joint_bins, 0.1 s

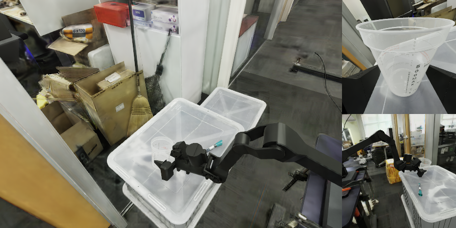R joints 11 161 82 62 3 23, 597 101 72, 95 12 -29, 1 -94 -35, 77. Camera 306 399 729, 44 -56 -70, -82 -57 -5

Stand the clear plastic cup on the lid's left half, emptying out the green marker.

128 134 133 130 125 111 220
